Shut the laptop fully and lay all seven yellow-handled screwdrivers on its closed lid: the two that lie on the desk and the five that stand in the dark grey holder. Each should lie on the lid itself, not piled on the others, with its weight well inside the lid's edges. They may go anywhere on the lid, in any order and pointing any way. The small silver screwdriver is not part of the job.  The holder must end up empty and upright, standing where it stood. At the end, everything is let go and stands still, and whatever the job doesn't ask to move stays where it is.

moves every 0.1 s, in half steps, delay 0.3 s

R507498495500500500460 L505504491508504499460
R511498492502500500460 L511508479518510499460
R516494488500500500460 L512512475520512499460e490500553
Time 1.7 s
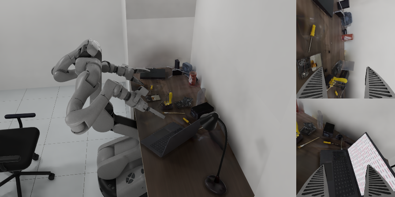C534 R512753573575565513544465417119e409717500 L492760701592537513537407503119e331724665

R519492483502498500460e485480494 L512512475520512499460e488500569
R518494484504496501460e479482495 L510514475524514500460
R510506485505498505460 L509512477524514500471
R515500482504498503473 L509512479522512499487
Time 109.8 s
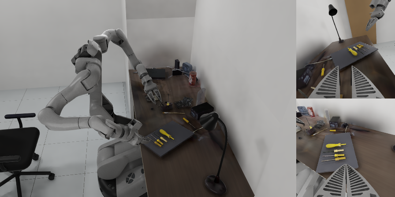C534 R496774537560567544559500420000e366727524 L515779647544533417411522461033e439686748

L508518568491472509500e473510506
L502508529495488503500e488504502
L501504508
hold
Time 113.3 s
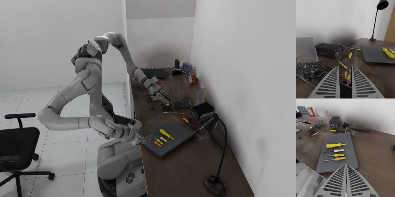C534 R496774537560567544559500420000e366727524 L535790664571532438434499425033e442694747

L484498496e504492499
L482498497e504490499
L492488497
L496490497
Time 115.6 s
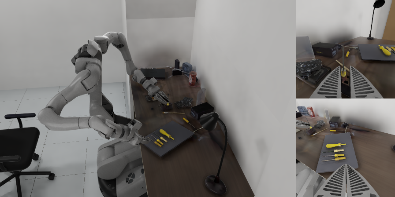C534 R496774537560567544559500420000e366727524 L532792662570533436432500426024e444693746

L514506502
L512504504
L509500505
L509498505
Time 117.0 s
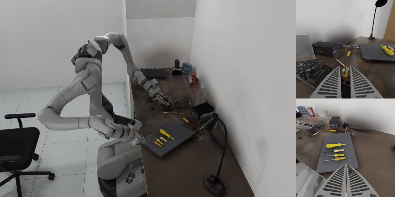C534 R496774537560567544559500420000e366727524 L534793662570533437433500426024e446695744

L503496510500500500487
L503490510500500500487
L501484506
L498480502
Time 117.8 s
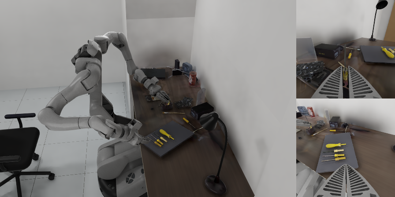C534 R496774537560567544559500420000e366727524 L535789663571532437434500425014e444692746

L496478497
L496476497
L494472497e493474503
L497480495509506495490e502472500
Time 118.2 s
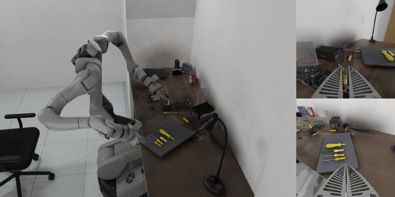C534 R496774537560567544559500420000e366727524 L535785663571532437434500425014e441689747

L507476491516510490490
L502486486524516487490
L500488486528518486490
L502488486530520486490
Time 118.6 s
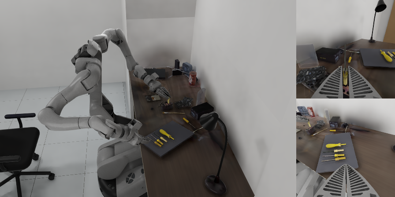C534 R496774537560567544559500420000e366727524 L535781663570534437433503426014e440684748

L500486484532520487490
L500486484533522485490
L504484486533522485490
L502486488533520485490
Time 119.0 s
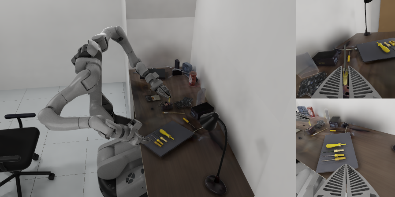C534 R496774537560567544559500420000e366727524 L535779661566540436425522437014e440678748

L500486484533520485490
L502486486531520484490
L502486486533522485490e499474496
L502488488533520485490e496476497
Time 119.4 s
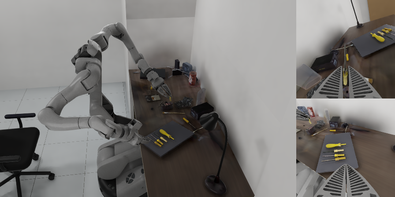C534 R496774537560567544559500420000e366727524 L536777659561548437421541455014e441671746

L501488490531518484490
L499494492520512491490
L499498496508506497490
L496502499
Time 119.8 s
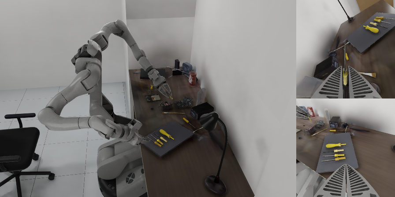C534 R496774537560567544559500420000e366727524 L537774657558555440421557476014e442665745

hold
hold
hold
hold
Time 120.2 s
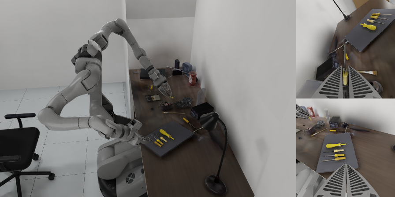C534 R496774537560567544559500420000e366727524 L537774656558557441422560482014e442663744

L500500498503504496490e504500499
L511498494505508493490e513498492
L524492487510516485490e525494483
L534488477517526478490e538490473
L537488465520534475490e550488463
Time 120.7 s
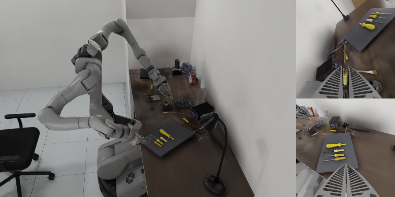C534 R496774537560567544559500420000e366727524 L537774656557557441423561484014e443662743

L536490449524542471490e559488454
L528496431527552470490e565490443
L518502416529558468490e571494431
L506514404531564468490e572498422
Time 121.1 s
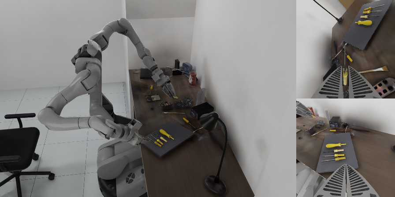C534 R496774537560567544559500420000e366727524 L543771650554556437432573507014e451660738

L492522392531568468490e571504413
L480534388533570470490e568510405
L470544386532572472490e562516396
L461552391534570475490e556522391
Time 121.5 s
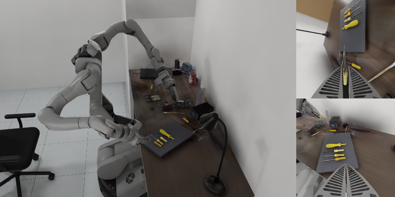C534 R496774537560567544559500420000e366727524 L547772634540559430463580547014e464659724

L456558397534568477490e546526390
L459560407531564478490e537530388
L462560416529558480490e526532389
L465554420527554480490e518530393
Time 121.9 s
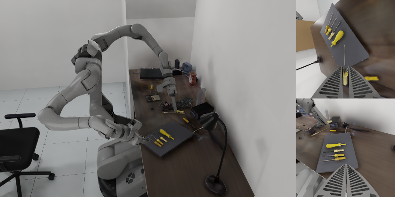C534 R496774537560567544559500420000e366727524 L542780613518570431510568572014e475662704

L470546427525548481490e509530400
L473538435523540483490e501528409
L478532444520532487490e497526421
L483526453518526488490e494524432
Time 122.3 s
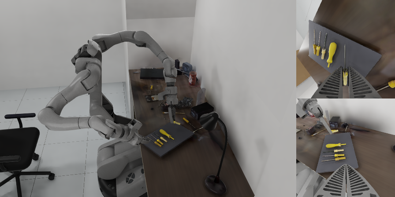C534 R496774537560567544559500420000e366727524 L537790598505582443549547573014e480667684

L485522463513520492490e492520444
L488516474509514493490e494514461
L492508483507508497490e495508477
L497502493e497504490
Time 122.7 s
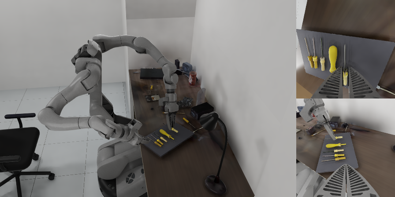C534 R496774537560567544559500420000e366727524 L534796588503589454568532566014e480671669

L496502499
hold
hold
hold
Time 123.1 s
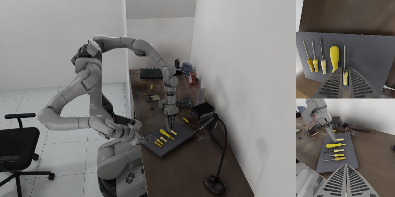C534 R496774537560567544559500420000e366727524 L533797585503590457572528564014e479673665

L498500500500500500514
L498498500500500500514
L502492500498500500513
L504484503
L508476503
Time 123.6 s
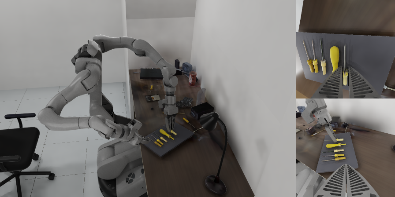C534 R496774537560567544559500420000e366727524 L533797585503591458572527564020e479673665

L508470503
L506468511496500501500
L506468517489500504500
L510464528485498506500
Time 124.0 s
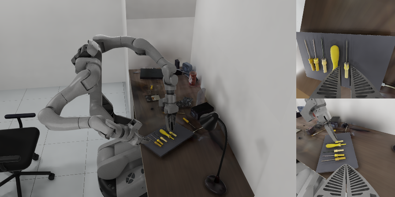C534 R496774537560567544559500420000e366727524 L533794586503590457572528563027e479671667

L517458535481498505500
L515470522488498502500
L511488510
L502496498
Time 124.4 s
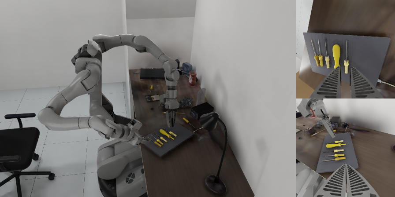C534 R496774537560567544559500420000e366727524 L534788590500587450571535561027e480669672

L502496498
L502496498
hold
hold
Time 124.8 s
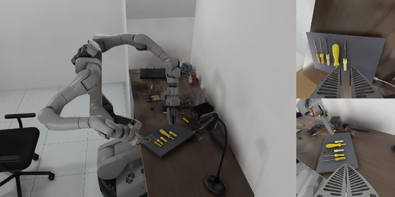C534 R496774537560567544559500420000e366727524 L535786592499585447570538560027e480668677

hold
L512504516503502496500e500498502
L544512561512506486500e499492510
L579518621524510475500e497484518
L597512656531512470500e497478524
L597502664533514470500e496476526
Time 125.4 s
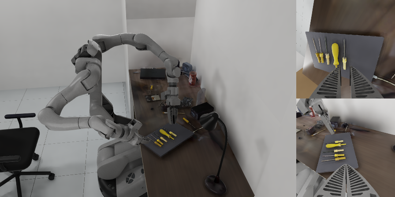C534 R496774537560567544559500420000e366727524 L537786594501586449572535560027e480667678

L582494643528514476500e495480523
L551492596518508484500e496486516
L520496541509504493500e499494508
L506498513
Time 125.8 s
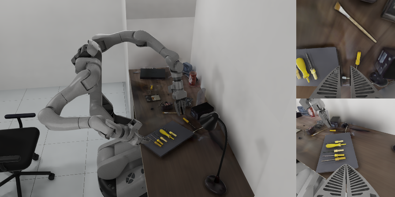C534 R496774537560567544559500420000e366727524 L555788624515593467582507557027e480663682

L499502504
L499504506
L499504506
L499502506
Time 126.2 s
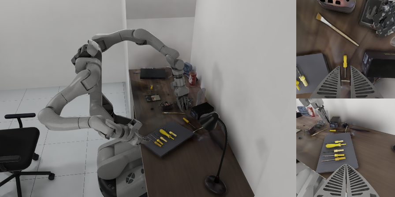C534 R496774537560567544559500420000e366727524 L560787631519594471584500555027e479662683

L499502504
hold
hold
hold
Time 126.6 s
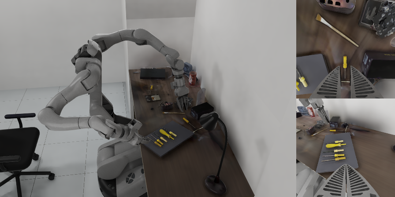C534 R496774537560567544559500420000e366727524 L560787632519594472584500555027e479662683

hold
L507524497500498502500e504520486
L516576486e513562453
L515614470e510594429
L506598460498504500500e505584436
L498550471e501542466
L496512483
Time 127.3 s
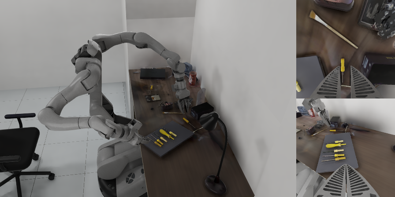C534 R496774537560567544559500420000e366727524 L563796632519594472583500556027e480668679

L497500490
L497500492
L497500492
L495500491
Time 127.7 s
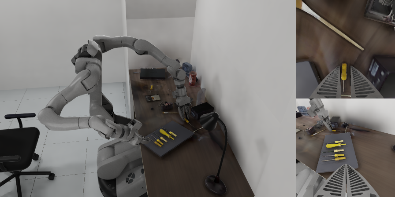C534 R496774537560567544559500420000e366727524 L563805629519594472584499554027e481677672

L497500493
hold
hold
hold
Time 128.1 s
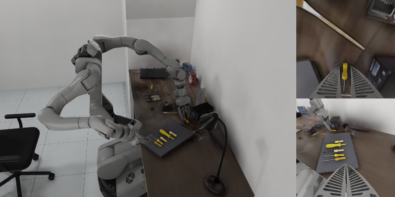C534 R496774537560567544559500420000e366727524 L563805628518594471584500555027e481677672

L500498500500500500474
L500498500500500500474
L500490500500500500487
L500480500500500500487
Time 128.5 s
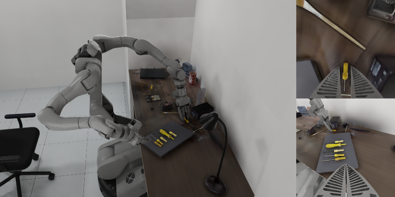C534 R496774537560567544559500420000e366727524 L563805628518594471584500555020e481677672

L502468502500500500487
L502460502
L500458500
L500458500
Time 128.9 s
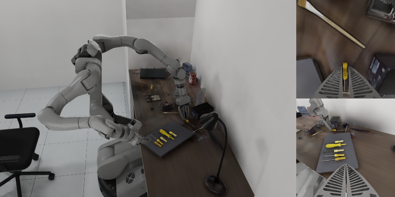C534 R496774537560567544559500420000e366727524 L563803627518594471584500554014e481675672

L494464497493496503490
L485470490487492504490
L479470489483486508490
L476464486478484509490
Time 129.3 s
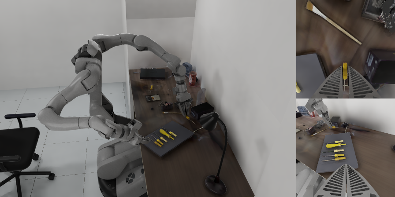C534 R496774537560567544559500420000e366727524 L563795627518594471584501555014e480670675

L476462486476482509490
L476460486475482508490
L487474494485490506490
L499490504496496501490
